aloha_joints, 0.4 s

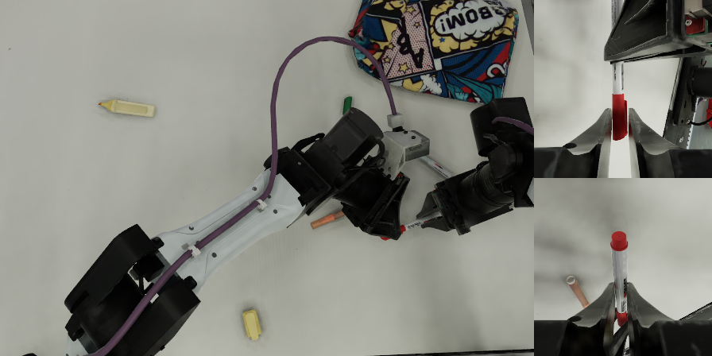R joints -1 95 61 -59 -3 72, 259 -263 57, -4 5 -100, -95 -31 3, 9. L joints -51 135 102 -15 44 -17, 247 -200 64, -24 -81 -53, -67 -26 70, 13. Camera 143 0 758, 27 -1 -96, -4 -100 -1
[-0.883, 2.358, 1.782, -0.269, 0.766, -0.302, 0.15, -0.013, 1.662, 1.061, -1.022, -0.046, 1.262, 0.11]

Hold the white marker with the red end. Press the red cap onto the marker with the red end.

[-0.883, 2.351, 1.777, -0.215, 0.773, -0.308, 0.00, -0.005, 1.640, 1.053, -1.032, -0.061, 1.264, 0.00]
